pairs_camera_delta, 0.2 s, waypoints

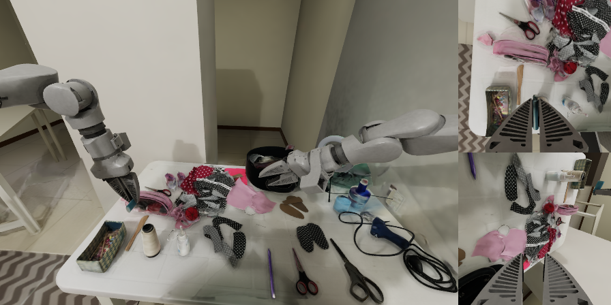R 135 92 659, -64 35 69, -71 -61 -35, 40. L -312 151 603, 14 84 52, 99 -14 -4, 10. Base. Camera 616, 1 -87 -49

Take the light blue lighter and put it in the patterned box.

R: position x=-1 y=-3 z=+0 rotation rx=-0.7 ry=+0.1 rz=+0.2 grip=+1 | L: position x=-22 y=+14 z=-5 rotation rx=-1.2 ry=-0.8 rz=+1.8 grip=-10 | base forward=+0 left=+0 turn_left=-0.1
